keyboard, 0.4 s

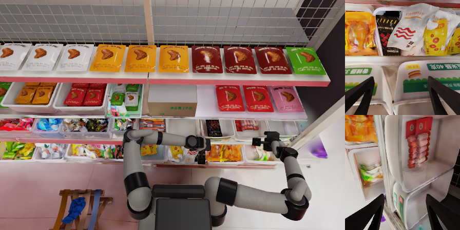R 542 1072 525, 1 79 62, 2 -62 79, 59. L 163 1149 514, -3 94 33, -100 -2 -2, 76. Camera 1486, 0 84 54, 100 -1 0

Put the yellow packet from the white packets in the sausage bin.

L> a66 f71 s6 k3 q6
